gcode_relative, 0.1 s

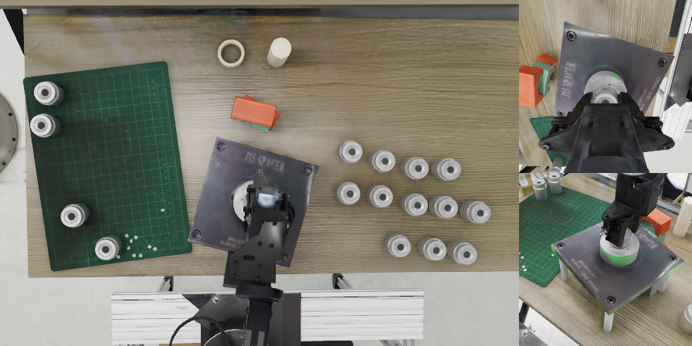R 233 -30 134, 0 0 -100, -100 2 0, 29. Camera 311 2 866, -5 -5 -100, -1 -100 5

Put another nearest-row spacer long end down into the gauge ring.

G91 G1 X0.0 Y0.0 Z-1.0 A0.0 B0.0 C0.0 S0.0
